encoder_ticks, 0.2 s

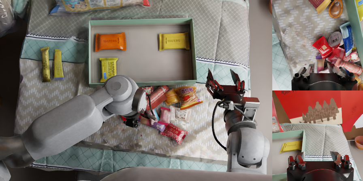R joints -88 86 38 106 7 -24 -12, 431 -233 112, 82 12 -56, 6 -99 -12, 69. L joints 45 -66 28 -100 -133 -39 -77, 276 5 41, -4 -18 -98, 97 -25 1, 35. Camera 117 9 1176, 21 1 -98, 7 -100 0
1045,3029,2479,3250,2123,1775,1910,69,2556,1301,2361,913,534,1601,1168,35

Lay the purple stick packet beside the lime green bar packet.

1045,3029,2479,3250,2123,1775,1910,69,2562,1294,2363,926,533,1606,1179,35
